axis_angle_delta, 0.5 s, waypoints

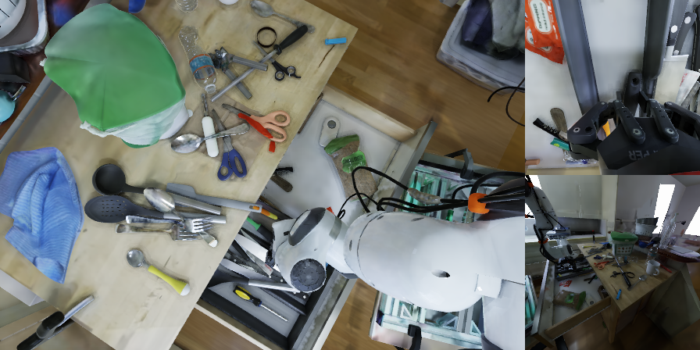R 432 97 -157, 15 -8 -99, 36 93 -2, 36. Camera 497 25 754, 3 -12 -99, -97 -26 0

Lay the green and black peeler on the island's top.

position: 0.4 0.3 -0.8; rotation: 0.78 -0.61 -0.13 0.8; gripper: 3.6
